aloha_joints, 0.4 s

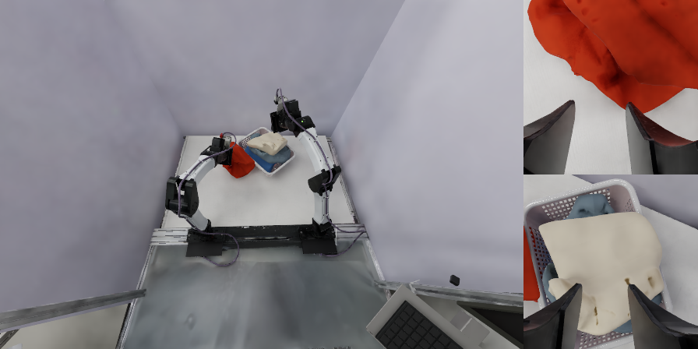R joints 24 121 139 -52 0 0, 503 -81 328, 76 34 -55, 41 -91 -1, 42. L joints -14 94 70 -26 -3 -2, 409 214 139, 64 -11 -76, -18 -98 -2, 47. Camera -177 32 955, 51 -4 -86, -3 -100 3
[-0.238, 1.644, 1.221, -0.447, -0.047, -0.029, 0.53, 0.422, 2.107, 2.420, -0.909, 0.004, 0.002, 0.48]

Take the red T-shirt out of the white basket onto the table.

[-0.266, 1.706, 0.943, 0.070, -0.141, -0.109, 0.49, 0.424, 2.105, 2.425, -0.914, 0.006, -0.002, 0.48]
